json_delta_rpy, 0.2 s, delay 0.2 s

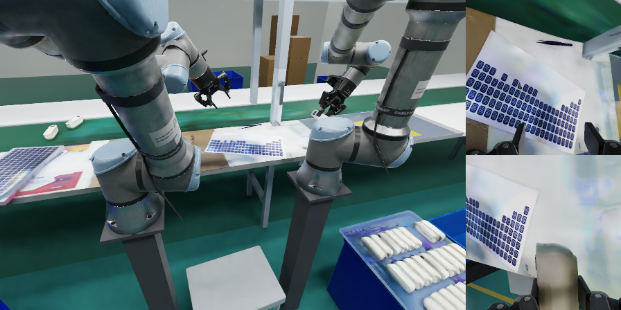R 269 -468 142, -1 55 -84, -1 -84 -55, 39. L 299 -26 235, 35 -54 -77, -1 -82 57, 60. Camera -525 142 511, 82 -21 -53, -25 -97 0

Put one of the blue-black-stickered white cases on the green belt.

{"right": {"position": {"x": 14.3, "y": 56.3, "z": -1.8}, "rotation": {"roll": 2.1, "pitch": 0.2, "yaw": -0.1}, "grip": 0.00}, "left": {"position": {"x": -5.0, "y": -24.1, "z": -10.7}, "rotation": {"roll": -2.0, "pitch": 0.2, "yaw": -0.2}}}
